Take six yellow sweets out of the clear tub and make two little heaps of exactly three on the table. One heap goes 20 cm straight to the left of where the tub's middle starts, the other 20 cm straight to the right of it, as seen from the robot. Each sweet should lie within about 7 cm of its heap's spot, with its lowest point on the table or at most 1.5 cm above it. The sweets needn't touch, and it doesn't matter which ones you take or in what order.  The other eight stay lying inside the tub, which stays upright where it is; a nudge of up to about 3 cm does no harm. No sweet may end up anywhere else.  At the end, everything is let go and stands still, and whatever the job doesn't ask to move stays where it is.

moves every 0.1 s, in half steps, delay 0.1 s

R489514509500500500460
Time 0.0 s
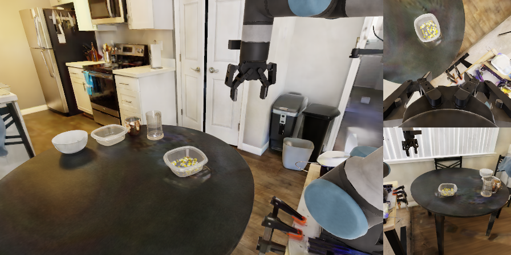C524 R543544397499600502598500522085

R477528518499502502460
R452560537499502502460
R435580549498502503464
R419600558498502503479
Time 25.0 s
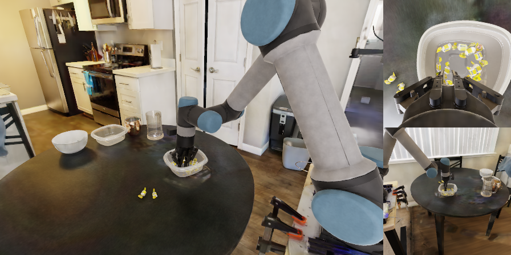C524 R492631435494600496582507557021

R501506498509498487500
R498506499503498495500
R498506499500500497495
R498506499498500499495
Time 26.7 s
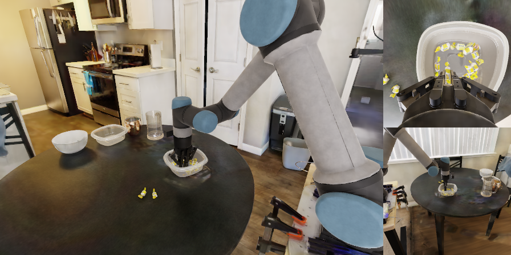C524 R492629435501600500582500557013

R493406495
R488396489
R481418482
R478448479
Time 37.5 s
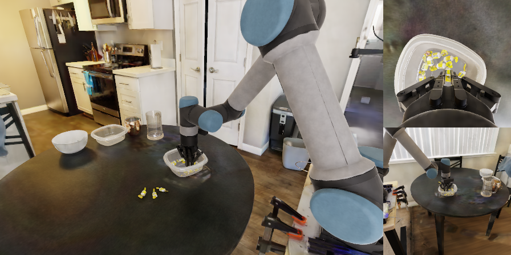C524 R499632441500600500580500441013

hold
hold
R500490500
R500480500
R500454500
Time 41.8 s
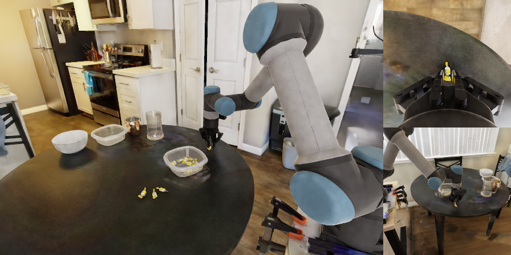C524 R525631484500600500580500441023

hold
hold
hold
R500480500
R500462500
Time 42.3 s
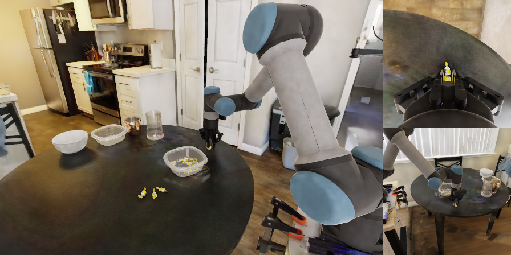C524 R525631484501600499580499441023

R491418491502492504500
R484390481503482507500
R457392447503470512500
R436418417502462514500
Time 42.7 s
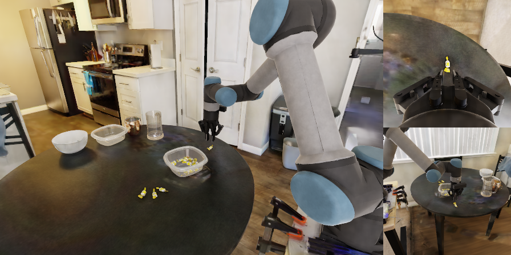C524 R523615480497600500586502448023

R418458392506456516509
R414478387506452516509
R412496383507452517507
R410494382504450518500
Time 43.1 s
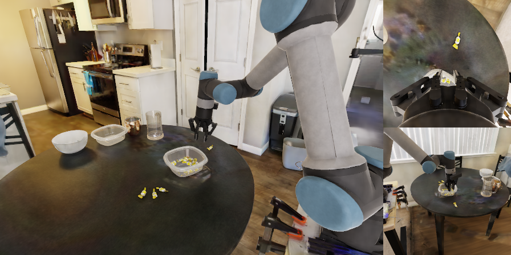C524 R508611459487599500596512475032

R414496387504454518500
R416494391504454518500
R438496419505462513500
R454494440503466512500
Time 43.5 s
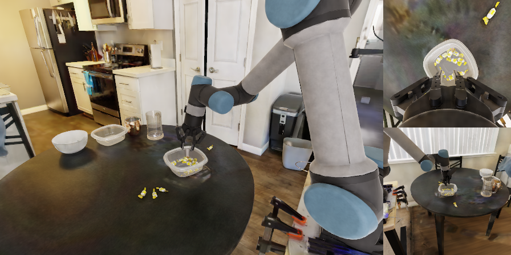C524 R493611440477597498597523503031

R479496475503482507500
R490494490502492504500
R499494502
R498496499
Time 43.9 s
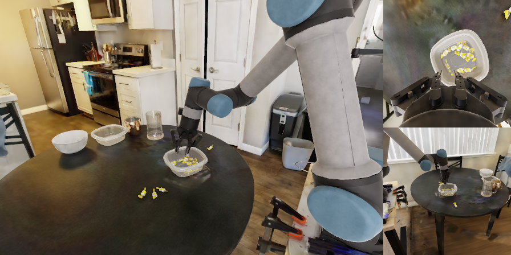C524 R491611437475597497596525511031

R498496499
R498496499
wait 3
R495512504500476500492
R491526506500454500492
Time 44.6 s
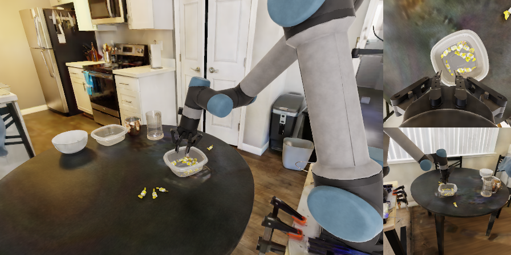C524 R490611437475597496596525514030

R481558509500440500493
R476580510500444500500
R477584505498466499500
R483570500498486499500
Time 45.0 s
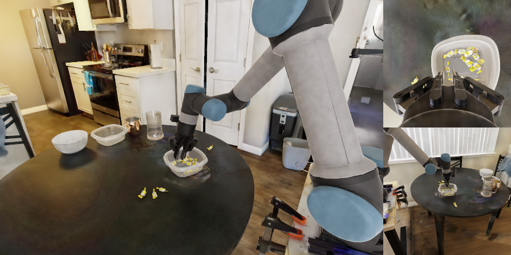C524 R486623438478597488585525546023

R490546497
R494532498
R494522498
R494522498
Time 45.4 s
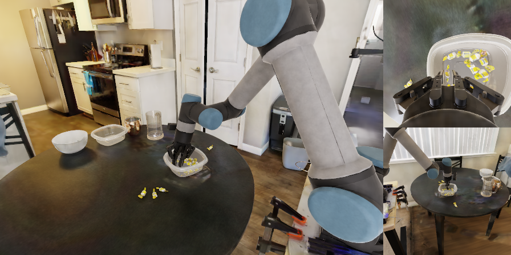C524 R485629437478597488585525546023

R496516499
R500510500
R507506505501500498500
R511506508503500495500
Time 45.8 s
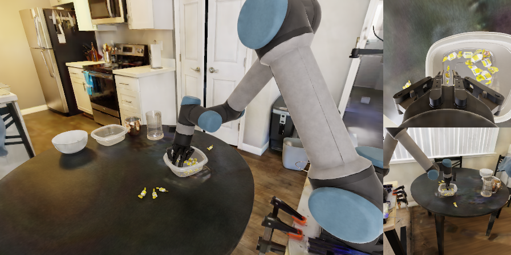C524 R485631437478597488585525546023

R516506512503502492500
R516504512503502492500
R511502505503502492500
R507502497503500492500
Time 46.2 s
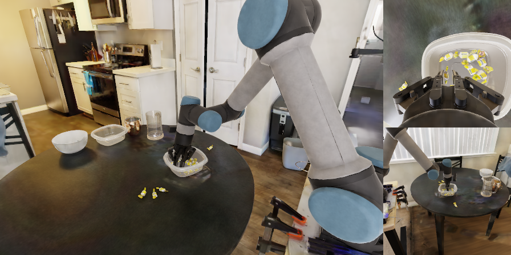C524 R487631438482598490586521546023

R502504494507500487500
R499506494508500486500
R498504499505500489500
R500504500
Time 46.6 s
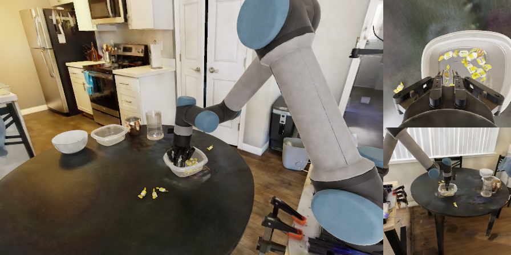C524 R487631437489599494587513547023

R502504501500500497495
R502504501501502498495
R502504501500502500491
R500502500500500500495
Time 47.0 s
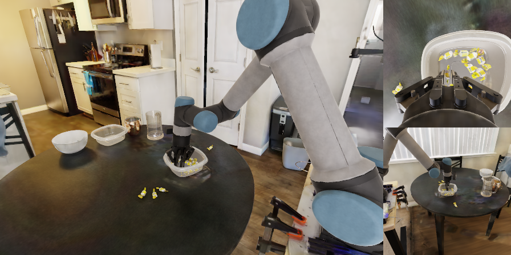C524 R487631437489599494588512547018

R500500500498500499483
R502500501500500500487
R500500500500500500487
R500500500500500500487
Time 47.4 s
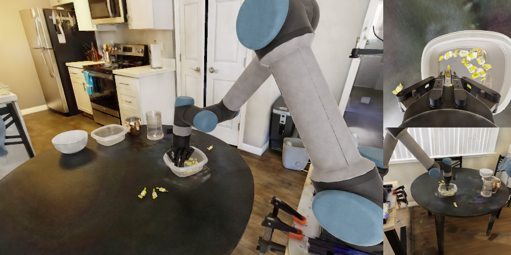C524 R487631437489599494587512547013

hold
hold
R502490501
R503478502
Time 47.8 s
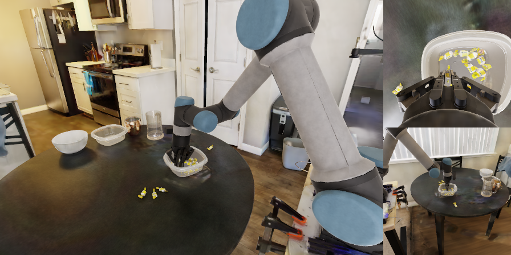C524 R487631437490599494587512547013

R505452503
R508430506
R523410516
R539402525
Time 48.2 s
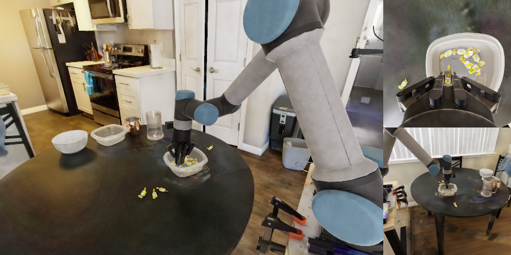C524 R489621438490599493588512547013

R562424540
R578448546
R570476540
R551482529
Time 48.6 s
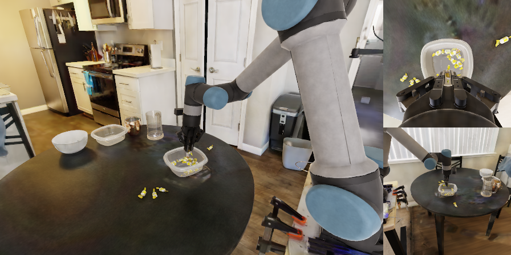C524 R501611445490599494588512547013

R522490514
R510492507
R500494500
R499494502
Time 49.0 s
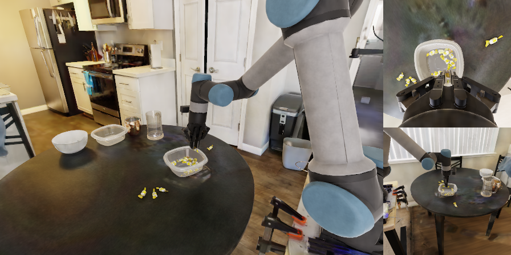C524 R504610447490599494588512547013

R499494502
hold
hold
hold
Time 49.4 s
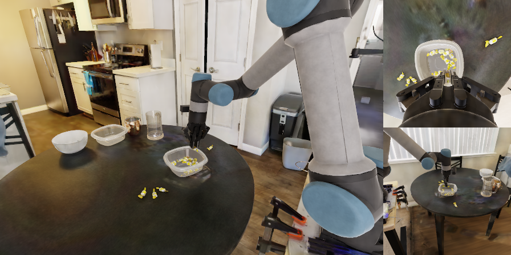C524 R504610447490599494588512547013

hold
R506500516501500498490
R511500533502500497490
R524502573503500495490
R534506600503500492490
R542508626504500491490
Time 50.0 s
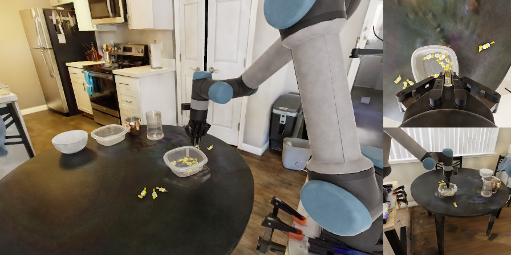C524 R507609458492600496588509547013

R543508629504500491490
R545512633503500492490
R544516630503500492490
R538554608503500492490
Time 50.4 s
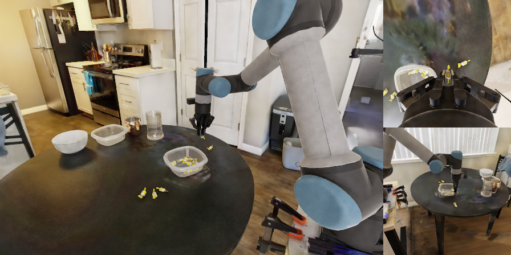C524 R515610482497600498588504547013

R530588588503500492490
R516606546
R508598520
R503568500
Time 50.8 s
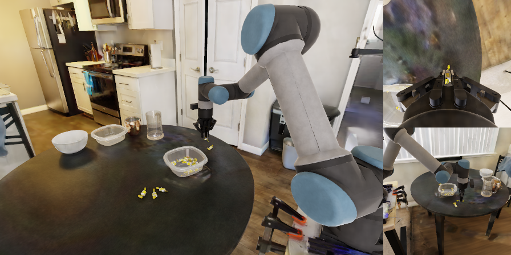C524 R518625493500600500588500547013

R503546500
R502522497
R502518497
R502512497498500499514
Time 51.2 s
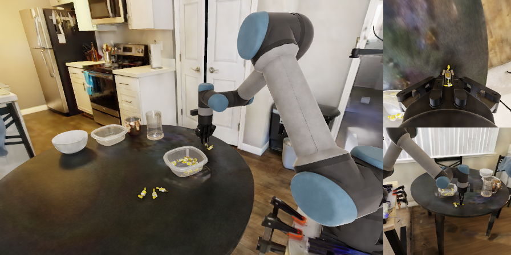C524 R518630493500600500588500547013

R501510498498500499509
R501508498498500499509
R501508498
R501508498
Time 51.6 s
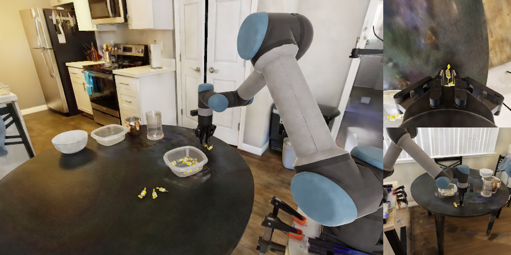C524 R518631493500600500588500547022

R501504498
hold
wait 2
R500478500
R500458500
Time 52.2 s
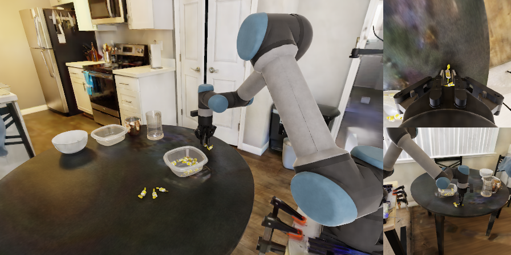C524 R519631493500600499588500547022

R492412484502490501500
R483382468502480501500
R461392423502466501500
R445428387500460500500
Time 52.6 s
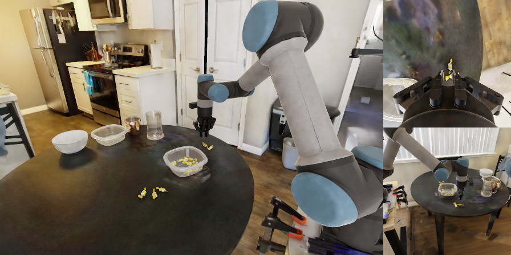C524 R516614487500600499583500556022

R433468361502452501509
R431482359502450501509
R433494361502450501508
R433494363500454500500
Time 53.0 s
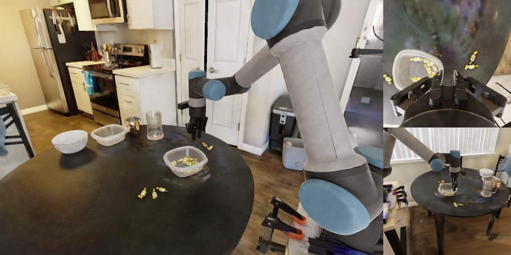C524 R504611461500600499562500578031

R448496394502460501500
R461494423502466501500
R483494466502480501500
R492494484500490500500
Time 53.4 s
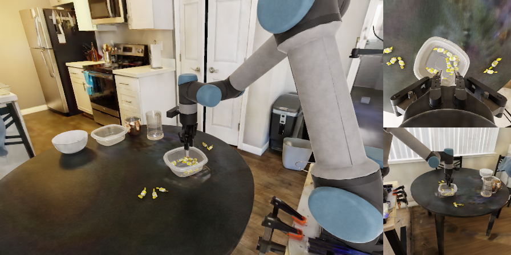C524 R497611446500600499544500590031

R498494499
R498494499
R497494500
R498496499
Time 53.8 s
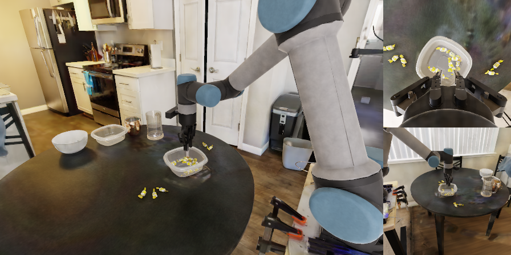C524 R497611446501600499543500590031

R498496499
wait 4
R498512499500500500494
R500526497500500500494
R499558494500500500495
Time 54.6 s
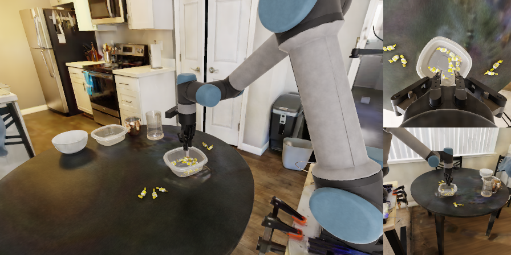C524 R497612446500600500543500590025

R500580493
R499584494
R501570496
R502546497
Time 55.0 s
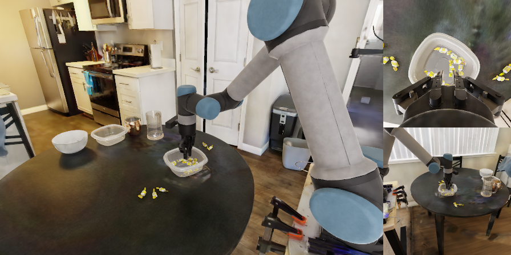C524 R496624445500600500543500591025

R502532497
R502522497
R502522497
R502520497
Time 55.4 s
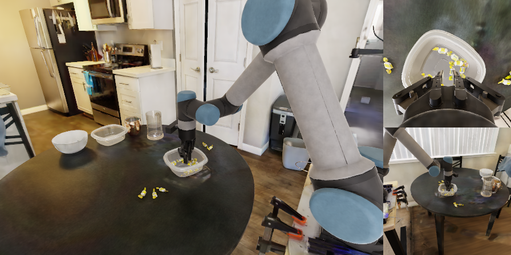C524 R496628445500600500542500591025

R502520497
R503516490
R504512481
R503510475
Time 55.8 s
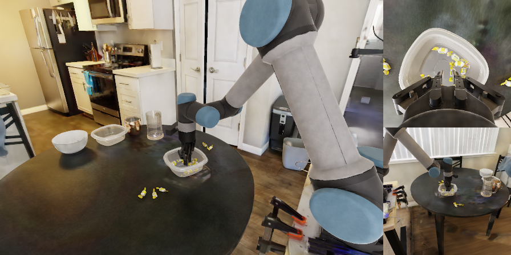C524 R496630444500600500542500591025

R500506476
R503482482
R505458489
R517444490500500500506
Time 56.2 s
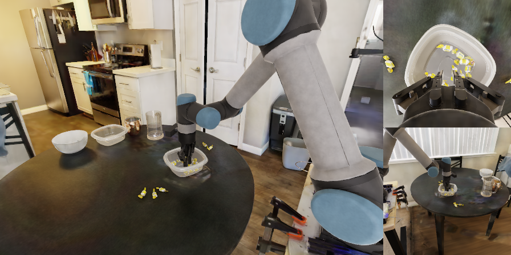C524 R496627441500600500542500591025

R525446486500500500506
R521468491500500500506
R511486498
R504502501
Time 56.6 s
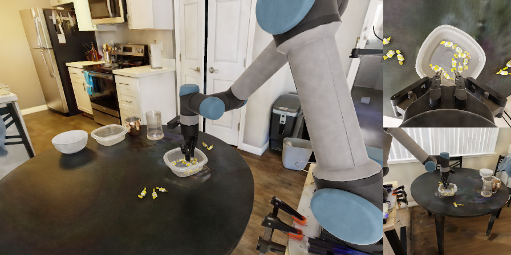C524 R499619439500600500542500591031

R504502501
R504502501
R503502502
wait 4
R494510508500508500494
R490518517500518500494
R484534526500518500494
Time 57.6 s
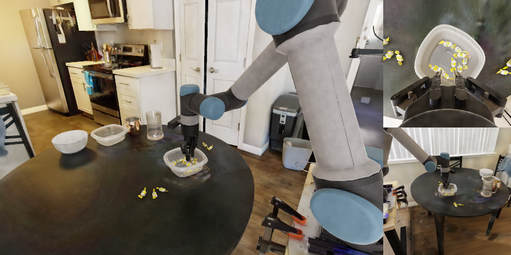C524 R499621441500600500546500589026

R484546526500514500500
R488540516
R495526507
R499516502
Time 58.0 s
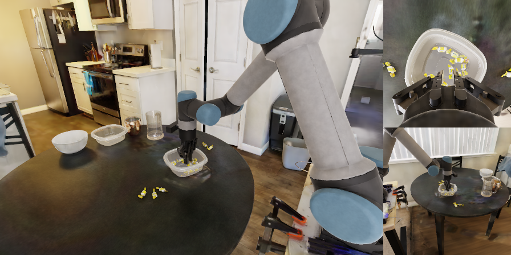C524 R497627444500600500552500586025

R499516502
R499516502
R500516500
R496512495
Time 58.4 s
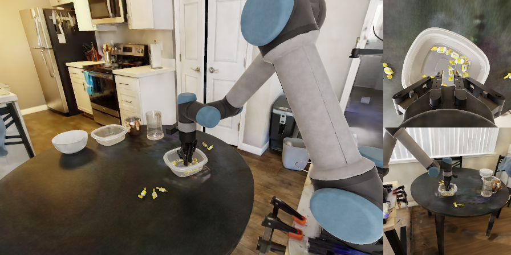C524 R497630444500600500552500586025

R494508491
R490504486
R489504485
R493480485
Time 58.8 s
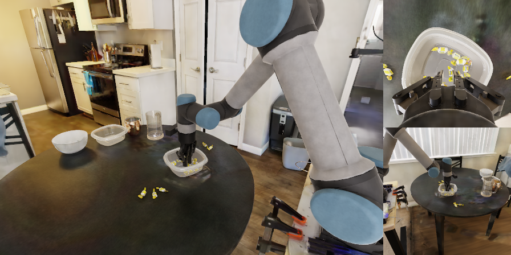C524 R496630443500600500552500585025

R500456490
R511442488500498500506
R519444484500498500506
R517464487500500500506
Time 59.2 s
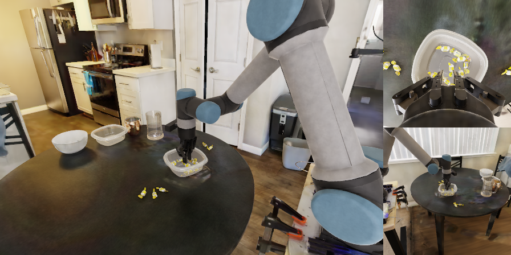C524 R497622440500600500551500586031

R506482495
hold
hold
hold
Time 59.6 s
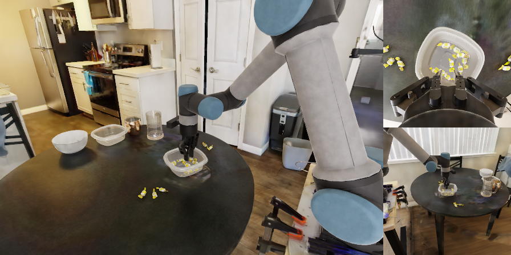C524 R498620440500600500552500586032

R496508509500486500491
R492518519500472500491
R491540523500470500492
R492552521500480500500
R495546514500490500500
